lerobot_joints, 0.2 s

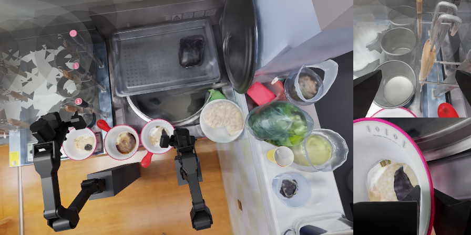R joints 3 43 26 -40 -15 21, 202 -195 76, 50 29 -81, -13 -91 -40, 4. L joints 1 70 74 -44 -1 0, 354 259 281, 77 3 -64, 3 -100 0, 85. Camera 128 -202 1146, 16 -3 -99, -16 -99 0
{"right_j1.pos": 2.6, "right_j2.pos": 42.9, "right_j3.pos": 25.9, "right_j4.pos": -40.3, "right_j5.pos": -15.3, "right_j6.pos": 21.3, "right_grip.pos": 5, "left_j1.pos": 1.1, "left_j2.pos": 69.8, "left_j3.pos": 74.3, "left_j4.pos": -44.1, "left_j5.pos": -0.7, "left_j6.pos": -0.3, "left_grip.pos": 99}

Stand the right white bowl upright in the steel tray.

{"right_j1.pos": 2.6, "right_j2.pos": 42.8, "right_j3.pos": 27.6, "right_j4.pos": -42.2, "right_j5.pos": -15.2, "right_j6.pos": 21.4, "right_grip.pos": 0, "left_j1.pos": 1.1, "left_j2.pos": 69.8, "left_j3.pos": 74.3, "left_j4.pos": -44.1, "left_j5.pos": -0.7, "left_j6.pos": -0.3, "left_grip.pos": 99}
